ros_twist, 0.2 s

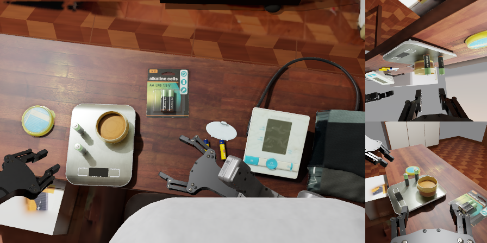R 239 61 110, 45 87 -19, 89 -46 0, 72. L 224 301 110, 56 -56 -61, 71 70 0, 31. Camera 116 43 878, 25 1 -97, 3 -100 0

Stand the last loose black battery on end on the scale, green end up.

right_twist: {linear: {x: 0.000, y: 0.000, z: 0.000}, angular: {x: 0.00, y: 0.00, z: 0.00}}
right_gripper: {position: 0.072}
left_twist: {linear: {x: -0.036, y: 0.032, z: 0.047}, angular: {x: 0.00, y: 0.00, z: 0.00}}
left_gripper: {position: 0.031}
